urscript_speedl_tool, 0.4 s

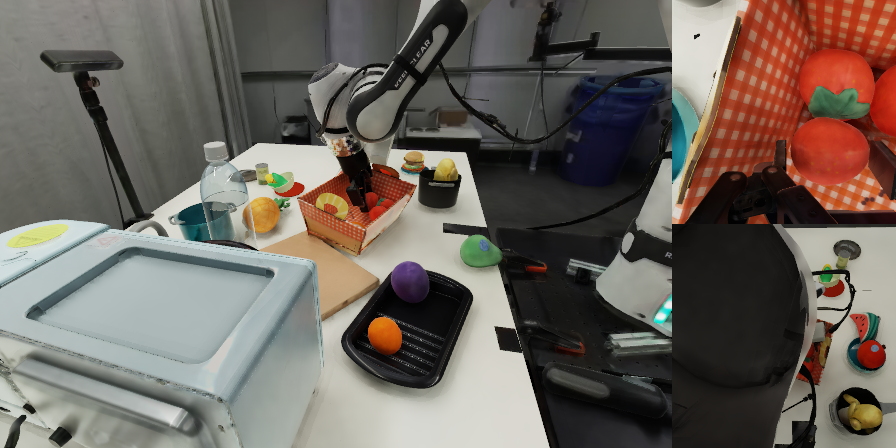R 73 388 793, 30 93 20, -27 28 -92, 62. Camera 434, -1 50 87, 100 3 0

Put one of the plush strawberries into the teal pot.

speedl(in_tool([-0.003, 0.001, 0.000, 0.00, -0.01, 0.00]), a=5)
rq_move(191)
